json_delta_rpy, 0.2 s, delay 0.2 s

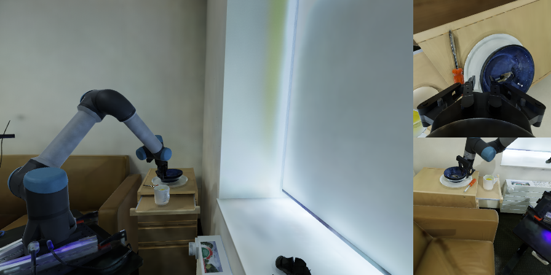R 710 211 74, 28 11 -95, 90 33 30, 34. Camera -216 -844 527, 80 59 -13, 60 -80 1

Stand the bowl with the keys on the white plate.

{"arm": {"position": {"x": -2.2, "y": -1.0, "z": 10.8}, "grip": 0.41}}
